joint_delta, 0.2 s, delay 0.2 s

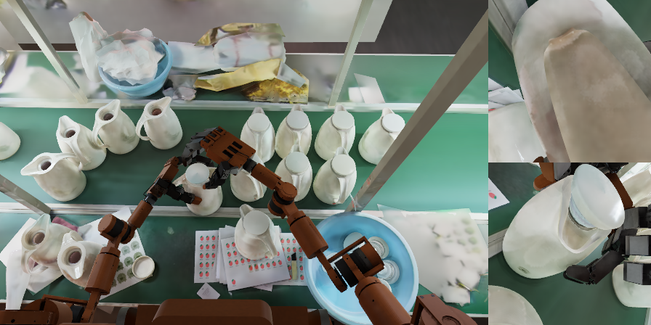R joints 140 -101 -123 -35 132 29 -93, 531 112 210, -42 30 -86, -91 -18 38, 89, tips -130 -41 141, -193 -140 128, -173 -171 116, -145 -197 110. L joints -92 -77 -83 78 46 29 65, 517 140 124, -49 -76 -42, 76 -14 -64, 89, tips -126 31 147, -188 154 115, -162 182 115, -131 203 106. Camera 27 -47 1271, 47 2 -88, 1 -100 -2

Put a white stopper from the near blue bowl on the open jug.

R592530396475399517602499t500499499i499500500m501499504 L500500500500500500500498t500500500i500500500m500500500r500500500
